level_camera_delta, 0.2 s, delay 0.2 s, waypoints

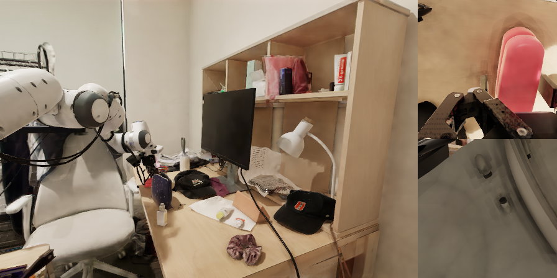R -289 400 1078, 20 97 14, -57 0 82, 63. Camera 418, 0 14 99, 100 -2 0

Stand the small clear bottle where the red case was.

R499499499500500500501
